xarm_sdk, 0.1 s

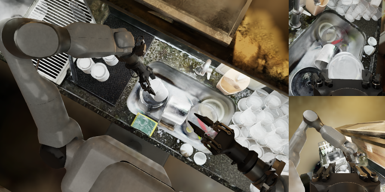R 277 -111 492, 20 96 -17, 94 -24 -26, 33. L 370 56 178, -15 -67 -73, -82 -32 47, 80. Camera 181 10 1103, 14 8 -99, 48 -88 0
right.set_servo_cartesian([276.8, -110.6, 491.9, -124.2, -71.9, 21.2])
right.set_gripper_position(316)
left.set_servo_cartesian([370.1, 56.2, 177.6, 147.2, -30.1, -50.5])
left.set_gripper_position(759)

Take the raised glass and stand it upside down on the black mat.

right.set_servo_cartesian([276.9, -110.6, 491.9, -124.4, -71.9, 21.3])
right.set_gripper_position(319)
left.set_servo_cartesian([399.9, 161.5, 119.4, 164.9, -15.0, -56.7])
left.set_gripper_position(372)
